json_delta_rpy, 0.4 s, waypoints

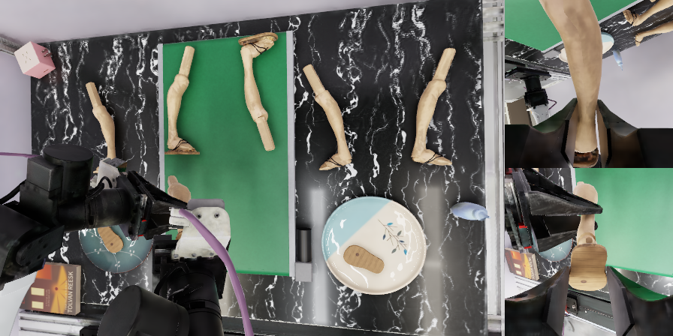R 323 -3 272, 49 40 -78, -4 -88 -48, 41. L 374 24 219, 1 -57 -82, 88 -39 28, 20. Camera 453 -198 705, -1 20 -98, -1 -98 -20

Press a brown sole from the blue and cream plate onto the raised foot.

{"right": {"position": {"x": -3.7, "y": -5.2, "z": 4.0}, "rotation": {"roll": -0.3, "pitch": 0.2, "yaw": -0.3}, "grip": 0.71}, "left": {"position": {"x": -2.3, "y": -2.8, "z": 2.1}, "rotation": {"roll": -0.4, "pitch": 0.5, "yaw": -0.6}, "grip": 0.00}}
